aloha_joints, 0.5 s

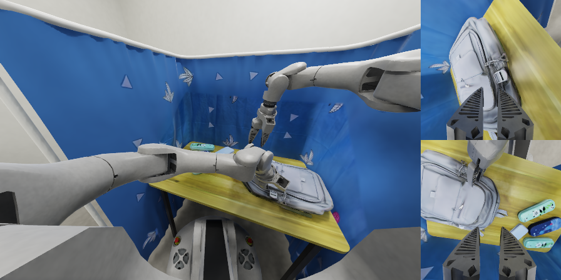R joints 26 -42 -110 -66 -7 59 68, 370 -246 237, 22 1 -98, 12 99 3, 60. L joints 19 4 92 -100 26 46 -54, 214 -292 79, 39 -47 -79, -50 62 -61, 39. Base. Camera -240 23 576, 89 0 -46, 0 -100 0
[0.331, 0.065, 1.612, -1.742, 0.455, 0.798, -0.937, 0.33, 0.448, -0.727, -1.918, -1.144, -0.130, 1.028, 1.184, 0.50, 0.000, 0.000, 0.000]

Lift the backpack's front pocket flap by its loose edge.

[0.342, 0.054, 1.611, -1.697, 0.451, 0.767, -0.917, 0.33, 0.448, -0.727, -1.918, -1.144, -0.130, 1.028, 1.184, 0.50, 0.000, 0.000, 0.000]
